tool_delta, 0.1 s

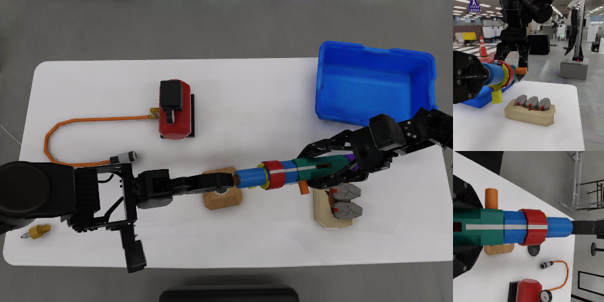R 162 647 137, -78 61 -16, -20 0 98, 46. L -6 584 104, 92 34 17, -34 94 -7, 0. Camera 849, -1 96 27, 100 1 0

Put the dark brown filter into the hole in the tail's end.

R500500500500500500489 L500499498500500500500
